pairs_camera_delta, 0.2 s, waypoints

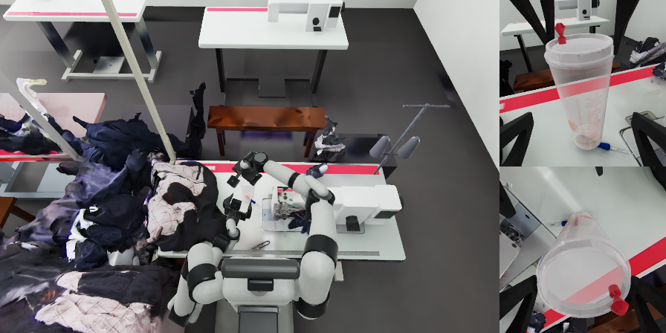R -12 58 1295, 1 53 85, -74 -56 36, 84. L -38 151 1291, 32 -72 61, 94 30 -13, 89. Camera 1349, 0 -52 -85

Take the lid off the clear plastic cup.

R: position x=-1 y=-4 z=-2 rotation rx=+0.5 ry=+0.1 rz=-0.2 grip=-2 | L: position x=+0 y=-1 z=+6 rotation rx=+0.5 ry=+0.2 rz=-1.2 grip=-1
